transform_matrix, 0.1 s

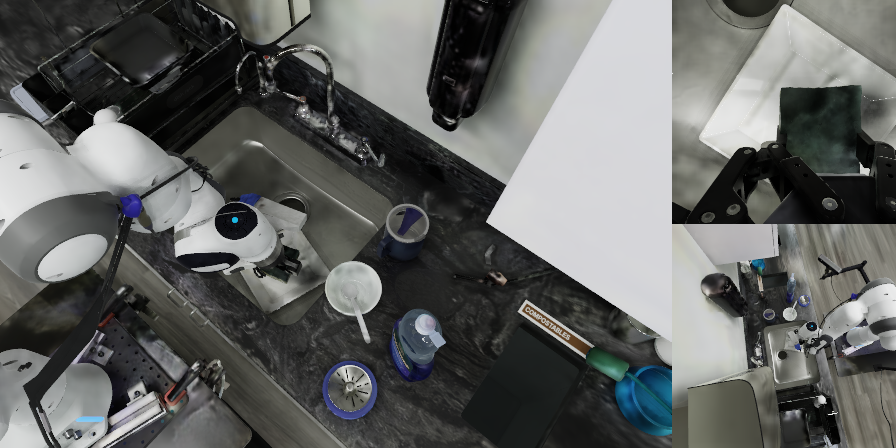R 486 -76 -76, 19 5 -98, 28 -96 1, 64. Camera 261 -477 955, 34 32 -88, 65 -76 -2
matrix: 0.940 0.281 0.193 0.486 0.277 -0.960 0.048 -0.076 0.199 0.008 -0.980 -0.076; gripper: 0.064

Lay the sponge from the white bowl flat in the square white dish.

matrix: 0.937 0.279 0.211 0.488 0.273 -0.960 0.057 -0.071 0.218 0.004 -0.976 -0.087; gripper: 0.023
